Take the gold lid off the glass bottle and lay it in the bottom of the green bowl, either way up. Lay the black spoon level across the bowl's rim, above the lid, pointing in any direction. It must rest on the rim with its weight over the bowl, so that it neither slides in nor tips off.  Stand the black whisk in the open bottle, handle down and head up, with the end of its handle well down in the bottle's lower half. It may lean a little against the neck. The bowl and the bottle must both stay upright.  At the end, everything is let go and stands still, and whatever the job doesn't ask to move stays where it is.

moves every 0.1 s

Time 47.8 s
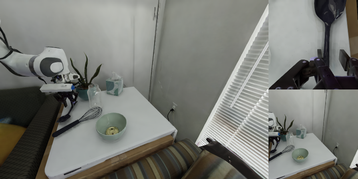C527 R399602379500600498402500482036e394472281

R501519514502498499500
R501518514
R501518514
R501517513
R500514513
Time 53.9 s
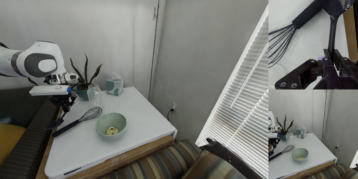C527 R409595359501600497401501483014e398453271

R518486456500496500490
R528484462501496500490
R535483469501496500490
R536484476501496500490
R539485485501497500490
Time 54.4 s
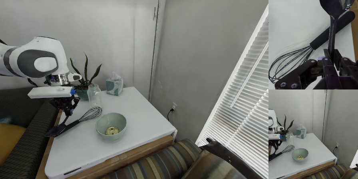C527 R421590348501600497401501483014e402447265

R540486491501497500490
R542487495500496500490
R531490497499496500490
R533489499499496500490
R536489501499496500490
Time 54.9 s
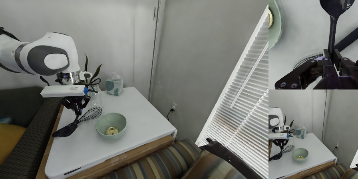C527 R435587346502600497401501483014e407446262

R542488502499496500490
R534491502499497501490
R536492502499497501490
R538493503499497501490
R542494505499497501490
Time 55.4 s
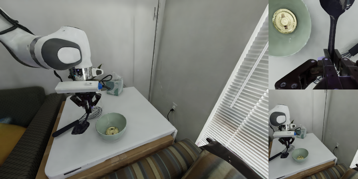C527 R449582345502600497401502483014e412446260

R534497506499497501490
R537500506499497501490
R538502507499497501490
R540502507499497501490
R533503507500497502490
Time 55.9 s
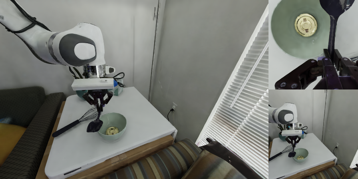C527 R463579345503600496401502483014e416448260

R529508507500497502490
R524512507500496502490
R521514508499496501490
R518514508499497501490
R516513507500497501490
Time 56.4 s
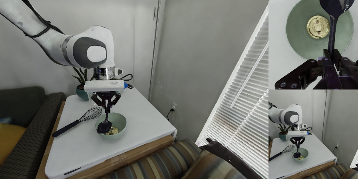C527 R471581346502600495401501483014e420452261

R513510507500497501490
R510510505500497501490
R508511505500497501490
R507513505500497501490
R507514505500497501490
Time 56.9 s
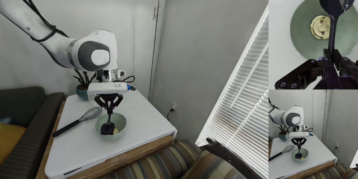C527 R474583346502600495401501483014e421455262

R507513505500497501490
R507510505500497501490
R506507505500497501490
R505505504500497500490
R504505504500497500490
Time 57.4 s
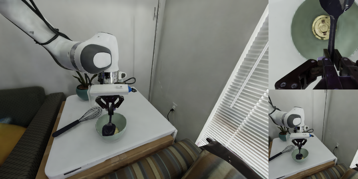C527 R474585347502600495401501483014e422457263

R503505503500497501490
R503505503
R502504502
R501502501
hold
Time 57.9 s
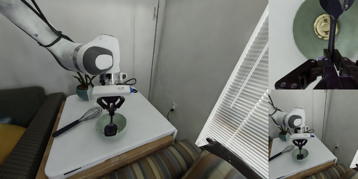C527 R475586348501600495402500480014e423458263

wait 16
R499503499
R499507499
R499510498
R499509499
R500511500
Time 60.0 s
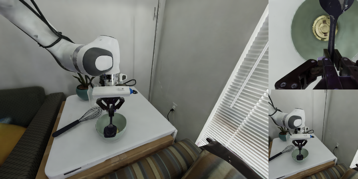C527 R475587347501600495402500480014e423459264

R501513502
R501515503
R502516504
R503514504
R503512506
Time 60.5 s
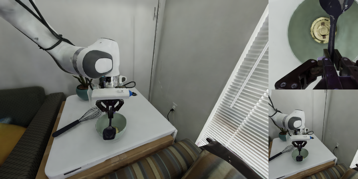C527 R474589346500600494402499480014e423459264

R504510506
R504508507
R504508507
R504508507
R504507506
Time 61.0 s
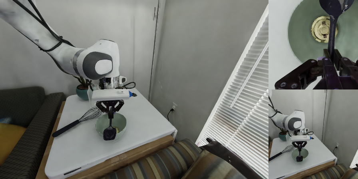C527 R474590346500600495402499480014e423460264

R503506504
R503504504
R503503503
R502503502
R501503501
